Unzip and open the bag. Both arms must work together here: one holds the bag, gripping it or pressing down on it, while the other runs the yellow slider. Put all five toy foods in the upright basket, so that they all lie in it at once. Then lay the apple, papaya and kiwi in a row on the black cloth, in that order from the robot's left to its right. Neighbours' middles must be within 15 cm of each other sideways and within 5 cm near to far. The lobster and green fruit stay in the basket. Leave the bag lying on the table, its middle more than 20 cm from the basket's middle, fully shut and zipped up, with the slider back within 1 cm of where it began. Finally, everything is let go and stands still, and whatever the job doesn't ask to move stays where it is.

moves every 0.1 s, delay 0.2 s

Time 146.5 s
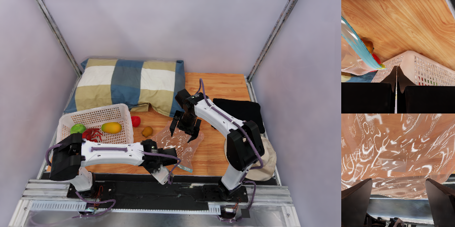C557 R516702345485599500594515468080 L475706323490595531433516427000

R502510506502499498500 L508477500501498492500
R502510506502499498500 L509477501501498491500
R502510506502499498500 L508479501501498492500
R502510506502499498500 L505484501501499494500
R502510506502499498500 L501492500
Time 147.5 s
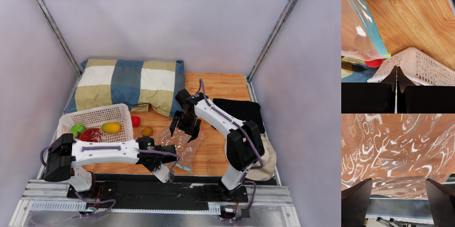C557 R516702345485599500594515468080 L476700323496595530436521426000

R502510506502499498500 L500503500
R502510506502499498500 L500503500
R502510506502499498500 L500503500
R502510506502499498500 L499503500
R502510506502499498500 L499502500
R502510506502499498500 L502505507500507501500
R502510506502499498500 L504507512500512501500
R502510506502499498500 L505508514500514501500
R502510506502499498500 L505508511500512500500
R502510506502499498500 L506508506500509499500
R502510506502499498500 L506509503500506499500
R502510506502499498500 L505509502500504499500
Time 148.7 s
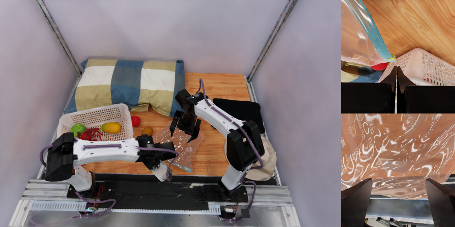C557 R516702345485599500594515468080 L477703326496595530430519431000

R502510506502499498500 L504508502500503499500
R502510506502499498500 L503510502
R502510506502499498500 L502512502
R502510506502499498500 L502513502
R502510506502499498500 L502510502
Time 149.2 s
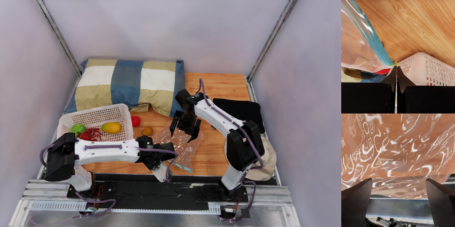C557 R516702345485599500594515468080 L477705327498595531429520433000

R502510506502499498500 L502508501
R502510506502499498500 L502507501
R502510506502499498500 L502507501
R502510506502499498500 L502506501
R502510506502499498500 L502506501
R502510506502499498500 L502506501
R502510506502499498500 L502506501
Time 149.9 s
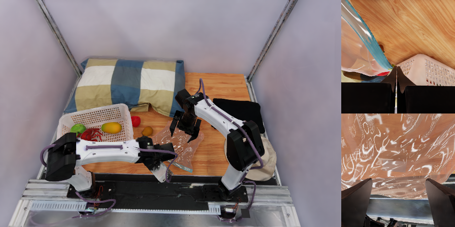C557 R516702345485599500594515468080 L477706327498595531428520433000

R502510506502499498500 L502506501
R502510506502499498500 L502506501
R502510507502499498500 L502506501
R502510506502499498500 L502505501
R502510507503499498500 L502505501
